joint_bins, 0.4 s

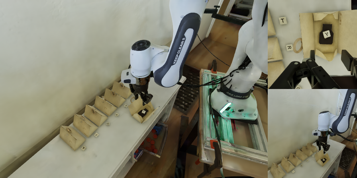R joints 9 19 2 -150 -10 167 -40, 407 95 121, -1 -1 -100, -88 47 1, 53. Camera 298 571 764, 19 -64 -75, -96 -29 0

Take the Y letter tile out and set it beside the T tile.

127 126 132 125 124 128 118 156
